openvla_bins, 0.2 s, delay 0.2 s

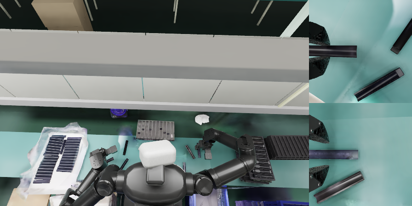R 389 396 1394, -1 52 85, -100 -3 1, 44. L -394 474 1319, -1 52 86, 44 77 -46, 20. Camera 1436, 1 -52 -85

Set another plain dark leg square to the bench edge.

79 119 132 128 93 70 125 128 128 128 128 128 128 23
